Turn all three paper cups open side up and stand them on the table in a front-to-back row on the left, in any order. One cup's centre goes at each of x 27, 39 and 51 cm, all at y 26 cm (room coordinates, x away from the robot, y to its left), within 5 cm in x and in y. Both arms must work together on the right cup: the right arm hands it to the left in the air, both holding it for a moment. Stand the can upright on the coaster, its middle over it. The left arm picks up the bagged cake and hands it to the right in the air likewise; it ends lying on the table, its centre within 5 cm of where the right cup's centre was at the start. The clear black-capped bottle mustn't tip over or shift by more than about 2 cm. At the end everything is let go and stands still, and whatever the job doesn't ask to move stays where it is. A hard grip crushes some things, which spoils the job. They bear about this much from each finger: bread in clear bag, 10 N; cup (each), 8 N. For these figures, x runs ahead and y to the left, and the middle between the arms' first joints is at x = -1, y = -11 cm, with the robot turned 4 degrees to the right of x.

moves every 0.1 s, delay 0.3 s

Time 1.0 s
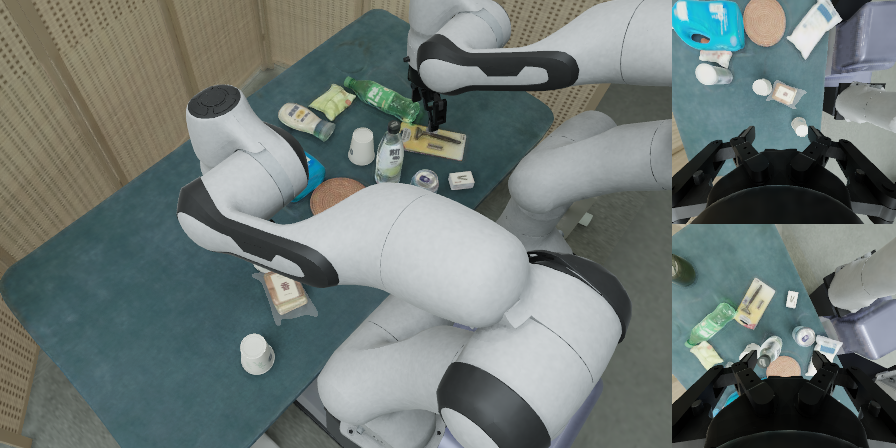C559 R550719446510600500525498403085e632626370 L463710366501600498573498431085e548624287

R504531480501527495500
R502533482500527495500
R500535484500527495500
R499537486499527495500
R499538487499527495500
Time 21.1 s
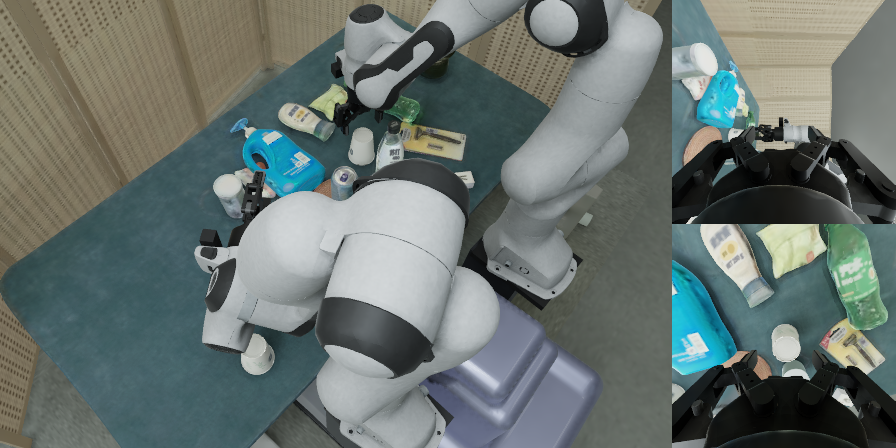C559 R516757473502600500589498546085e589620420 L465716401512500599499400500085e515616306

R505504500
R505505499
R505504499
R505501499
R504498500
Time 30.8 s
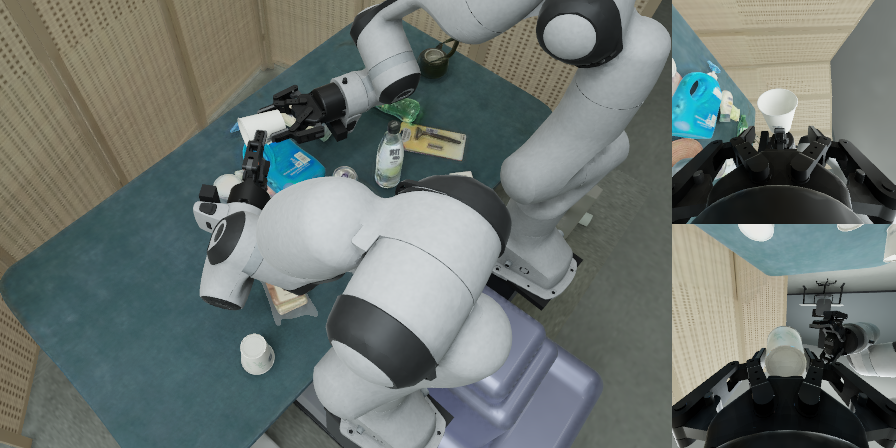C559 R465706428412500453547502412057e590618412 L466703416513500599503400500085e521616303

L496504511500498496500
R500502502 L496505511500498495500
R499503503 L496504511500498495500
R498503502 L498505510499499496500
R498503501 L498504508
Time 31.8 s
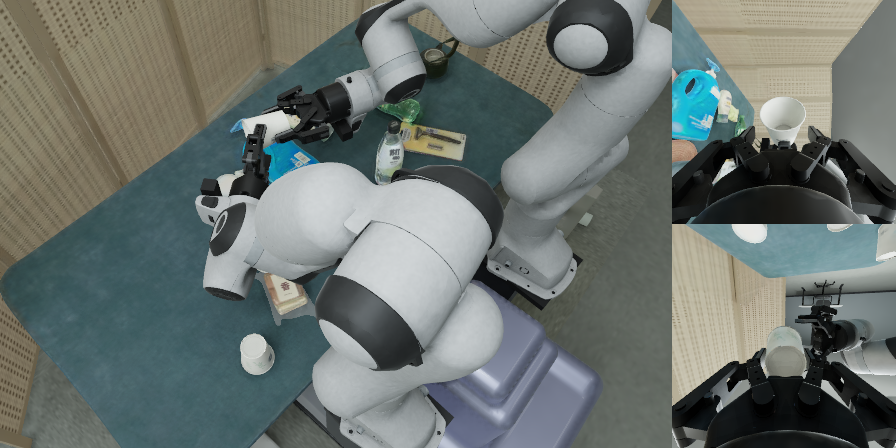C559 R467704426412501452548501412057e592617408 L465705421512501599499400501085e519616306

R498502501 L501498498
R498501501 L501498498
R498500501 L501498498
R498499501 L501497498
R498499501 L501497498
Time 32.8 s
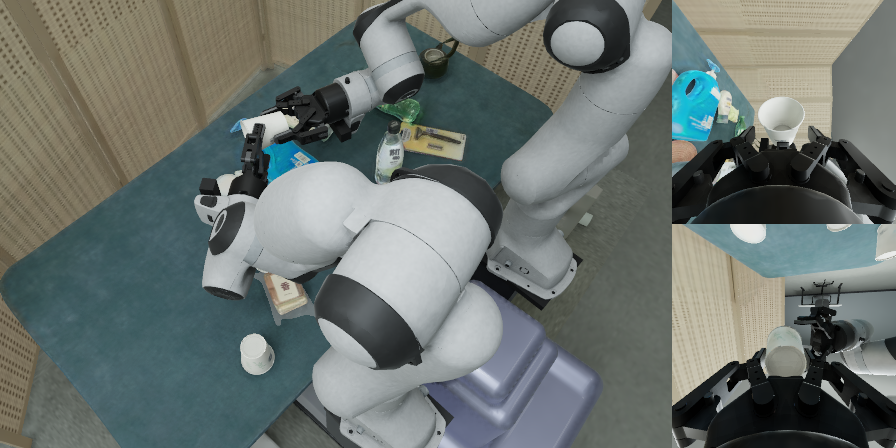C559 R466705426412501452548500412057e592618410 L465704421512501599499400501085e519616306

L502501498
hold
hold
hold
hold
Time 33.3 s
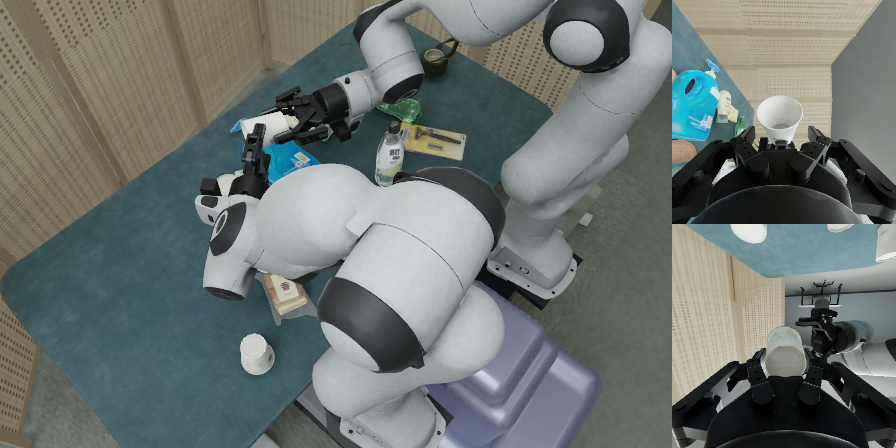C559 R466705426412501452548501412057e591618410 L465704420512500599499400501085e520616306

hold
L502501512
L505503524501501499500
L506503528
L506505529
L501508523
L497509517
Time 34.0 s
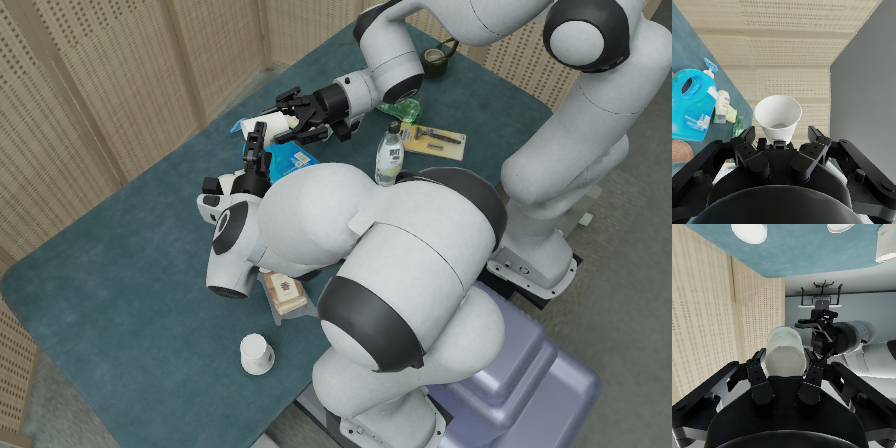C559 R466705426412501452548501412057e591618410 L467703423511499599498400499085e520616306

L496510512499501501479
L496509510499500501479
L496508509499500501482
R501501498 L497504510
R502501498 L498503509
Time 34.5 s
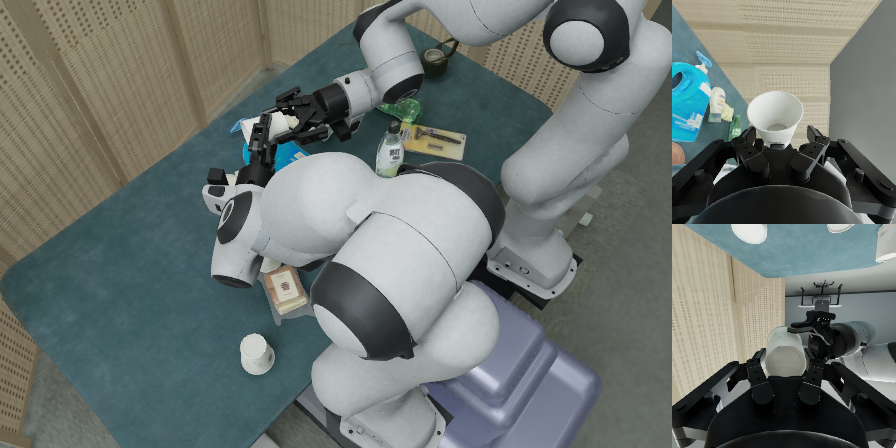C559 R466705427412501452548501412057e591618410 L468704426512499599497400500067e519616308

R502501498 L499503507
R502501498 L499503505
R501501498 L500502501
R501500498
L501500498
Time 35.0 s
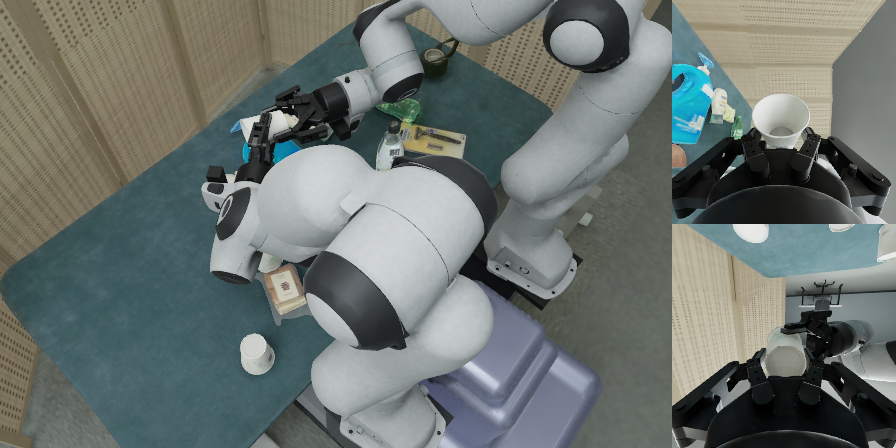C559 R466705427412501452548501412057e591618410 L467705429512500599498400500064e517616311

L501499497
L499499496
L498499496
L497499495
L496499495
L495499494
L494499494
L494499494
L493499493
L493499493
L493500493
L493500493
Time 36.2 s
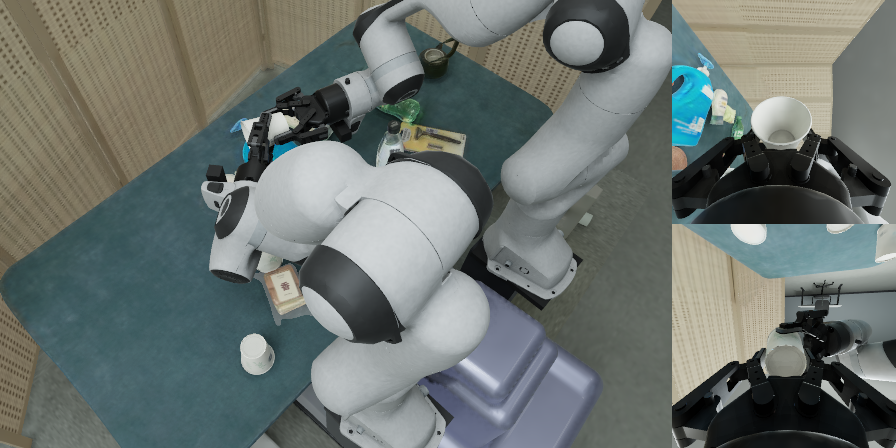C559 R467705426412501452548501412057e591618410 L467705429512500599498400500064e516616312

L493500493
L492500492
L490500492
R500499501500501501527 L483500488
R500499501500501500527 L475501483
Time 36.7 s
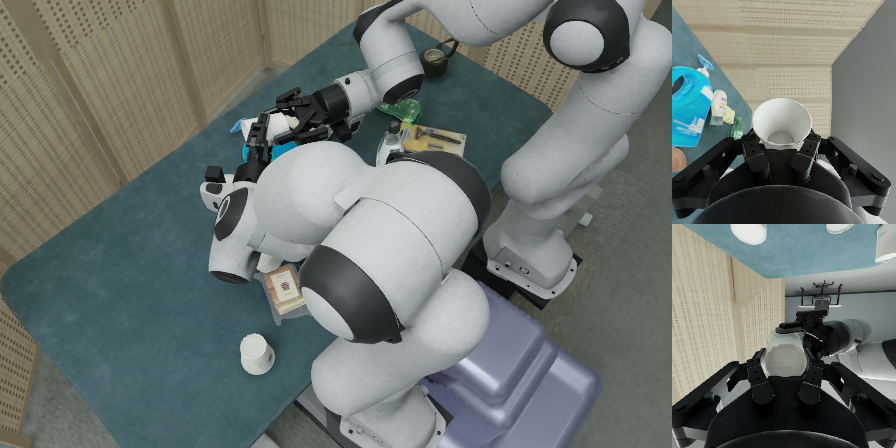C559 R467705426412501452548501412057e591618410 L466705429512499599498400499064e516616312

R501500501500501500527 L464504476498501504500
R501500501500501500515 L459508471497503507500
L468508477497504506500
R500506496501498494500 L471514476495505511500
R499513491503496488500 L474519474493506516500
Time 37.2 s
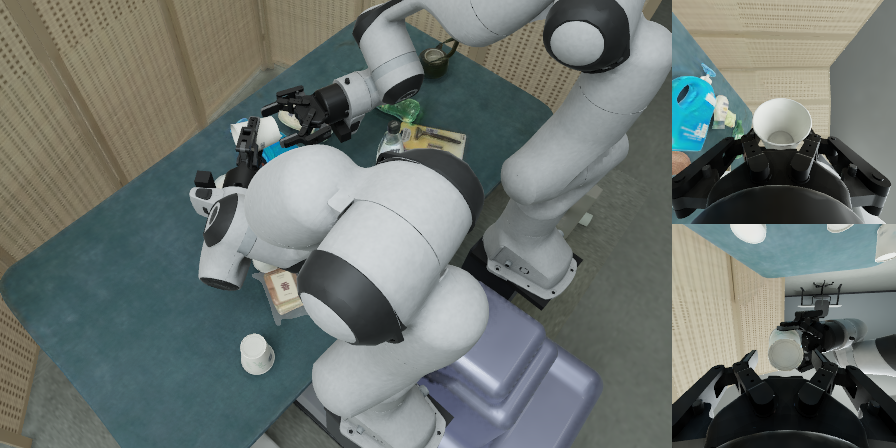C559 R466705426412501452548501412084e592618410 L458705424511499599501400499064e514616312

R498514489504495486500 L479517477494506515500
R496514485504494482500 L475518473494506517500
R494514483505493480500 L473519470493506519500
R493511485504494483500 L477517474493506516500
R492512484505493482500 L474518472493506517500
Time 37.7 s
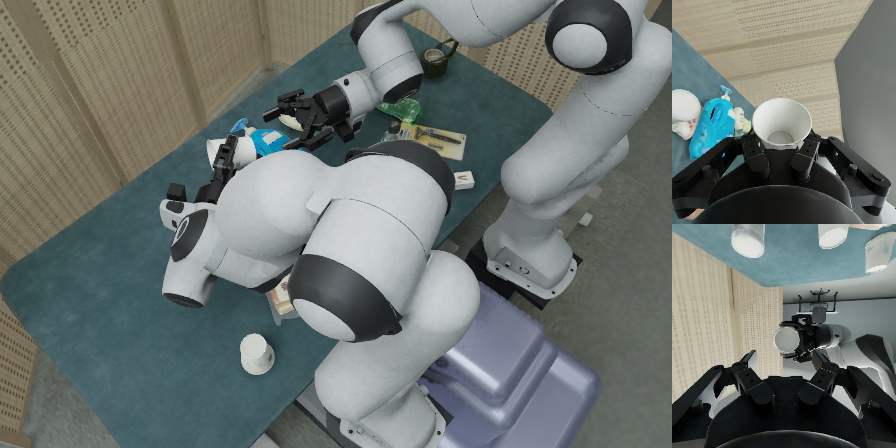C559 R467709424414512450551499414084e592617408 L448710415514507599518402504064e510616314

R493515483505493480500 L472519470492507519500
R493514486504494483500 L476517473493506517500
R492514485504494482500 L473519471493506518500
R492516484504493481500 L472520469492506519500
R492514487503494483500 L476518472493505516500
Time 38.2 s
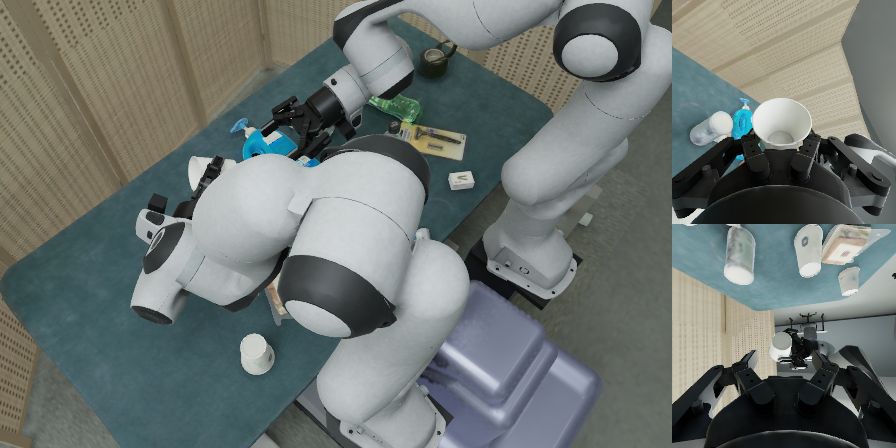C559 R467715419424534445557493418084e592617405 L439716406516517597540409510064e506617316

R489515486504494482500 L473519469492505517500
R488518485504494481500 L471521467491506519500
R488517487503495484500 L474518471491505517500
R485519486503495483500 L471520469491505518500
R486522485503494482500 L469522467490505520500
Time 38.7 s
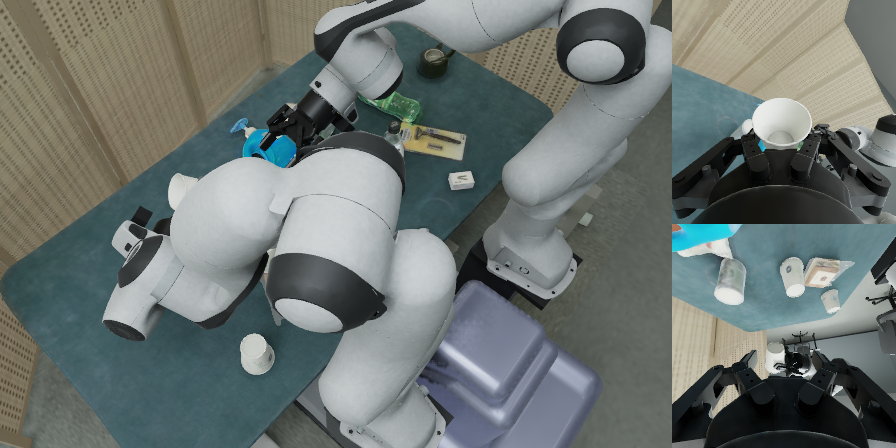C559 R468719414438554442561486422084e591617404 L430721398515526595560421512064e501618318

R485520488502495484500 L474519470491505517500
R483519487503497485500 L472522468490505518500
R483521486505498484500 L470524466490505520500
R484518488505499487500 L474521470490504517500
R483518486508501487500 L474526469490504518500
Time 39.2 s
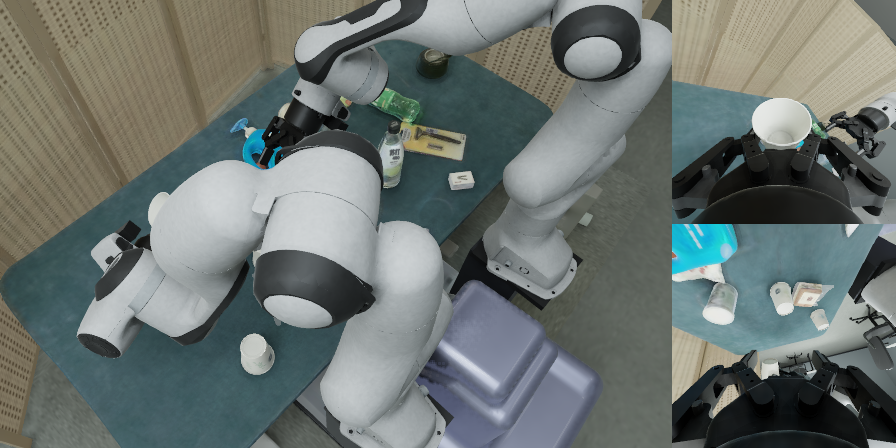C559 R468725409455569443562478425084e589618406 L421727389512535593577437514064e496620320

R483519485511502488500 L475531469490505519500
R484516487510503490500 L479528473491505517500
R484516484511504490500 L481534474490505518500
R485518485513504489500 L481539475490505519500
R485516487511504490500 L484533478491504517500
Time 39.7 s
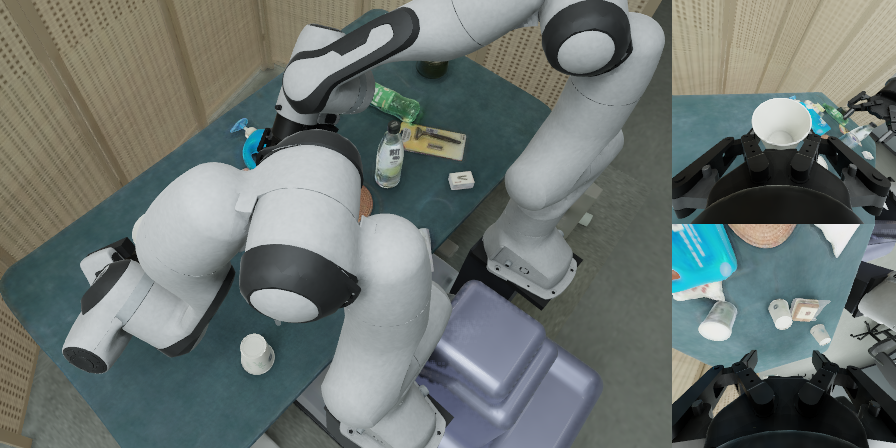C559 R467731406469583454558478421084e585619409 L412736381506544590590458514064e492622322

R484517485511504490500 L484536480492503518500
R483519486512504490500 L482539481492502520500
R483518490510504491500 L484533484493501517500
R483520488510504491500 L487538486493501514500
R484523488511505489500 L488541488493501513500
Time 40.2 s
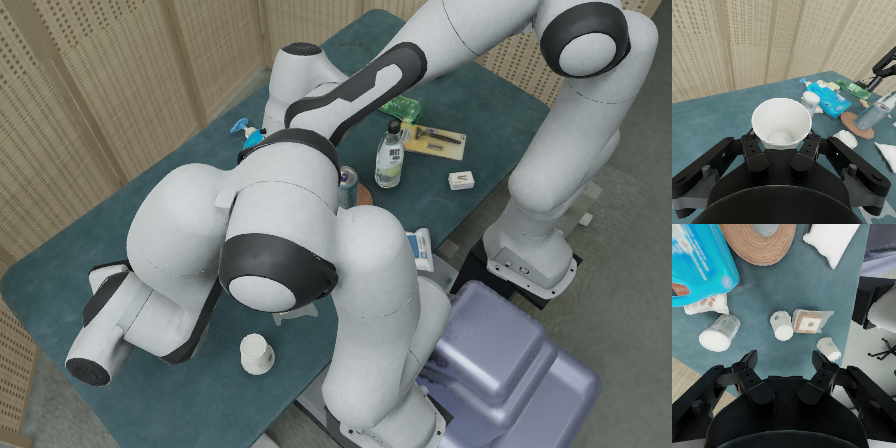C559 R467735401480594473552487416084e582620408 L409749375501552585598482511064e485626326

R485521490510504490500 L488535490494501511500
R485524489512504488500 L489536492496500507500
R485526489514505486500 L490536493497499504500
R485533489511504489500 L490531494498499502500
R483539487506503493500 L491526494
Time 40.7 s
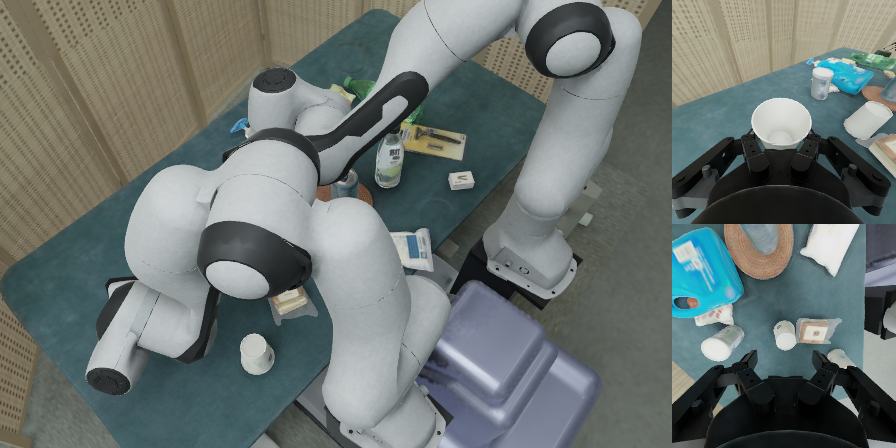C559 R466740398491599490547495412084e576623410 L407763372494556583600497509064e479631331

R484549490503502496500 L491517495
R487556495501502497500 L491511496
R486544498 L491504497
R486539498 L492502497
R486534498 L493502497
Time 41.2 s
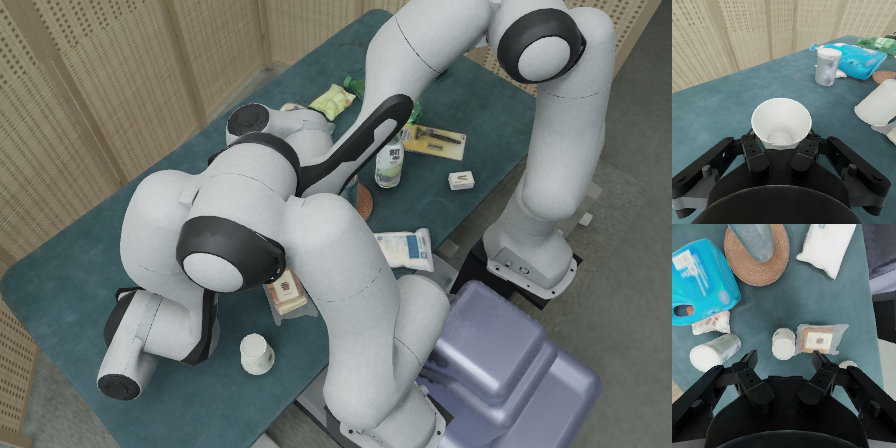C559 R466750394501600501544500410084e567627411 L407774371494558581600498509064e473636334

R486525497 L493501497
R487519496 L494500497
R487513496 L493499497500499501521
R487510497 L493498496500499501521
R489509497 L493498496500499501518
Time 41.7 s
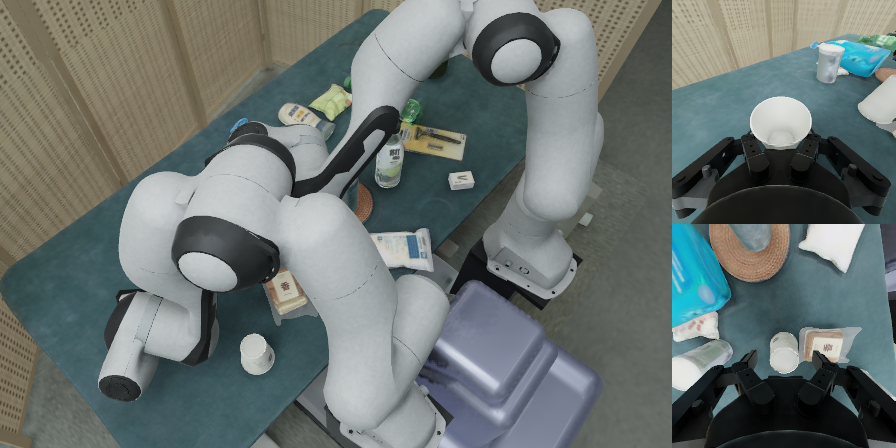C559 R466759395502600499544499410084e560632414 L407775371494558581600499509064e471638335

R492508498 L493498496500499501505
R496506499 L495495492
R498502501 L497492488
R500499501 L501485480
R501497501 L504477473
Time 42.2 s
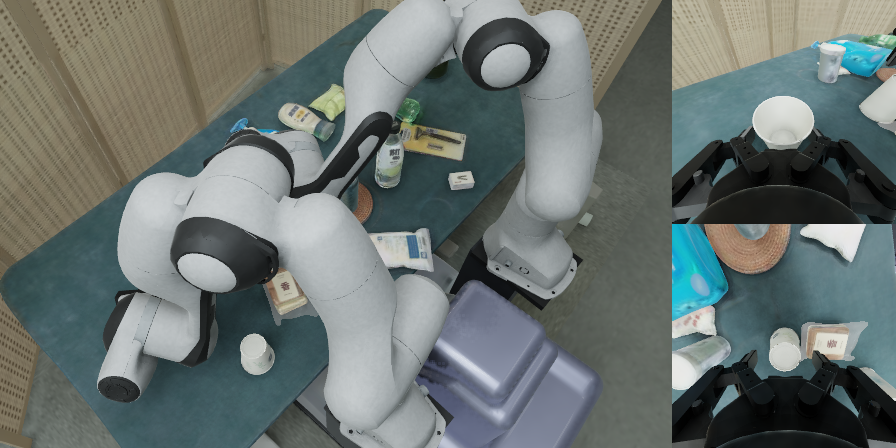C559 R462762394501600500543500410084e558634414 L405775371493558581600499509085e471638334

R502497500 L507464471
R503497500 L509453471
R503497500 L512450475
R503497500 L514451482
R503497500 L516457489501500496500
